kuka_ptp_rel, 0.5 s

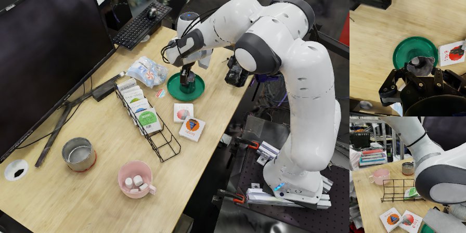R joints -6 27 -25 -119 19 142 -50, 504 -299 65, -1 -1 -100, -11 99 0, 72. Camera 234 560 1030, 21 -54 -82, -93 -36 1

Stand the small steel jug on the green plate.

PTP_REL {A1 -0.51, A2 -0.18, A3 0.47, A4 -0.03, A5 -0.22, A6 0.03, A7 0.25}
GRIP(88.0)
